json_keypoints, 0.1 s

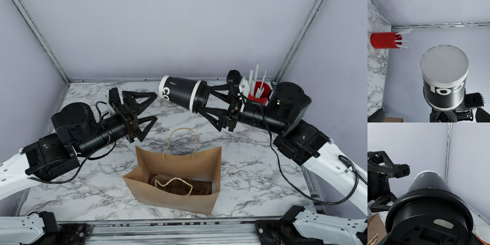R 262 -104 416, 41 91 -3, 91 -41 -1, 72. L 247 38 402, 61 -79 -10, 4 -10 99, 92. Camera -85 -34 827, 56 -2 -83, -2 -100 1
{"right": {"points": [212.6, -213.2, 419.4, 220.1, -85.0, 416.1, 303.9, -122.9, 415.4]}, "left": {"points": [174.0, 132.7, 414.1, 249.1, 32.7, 457.2, 245.1, 44.0, 346.3]}}

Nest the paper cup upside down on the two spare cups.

{"right": {"points": [209.3, -215.5, 421.0, 217.5, -87.9, 420.7, 298.6, -123.9, 420.3]}, "left": {"points": [176.8, 130.5, 417.4, 248.7, 33.5, 472.1, 245.9, 33.3, 359.6]}}
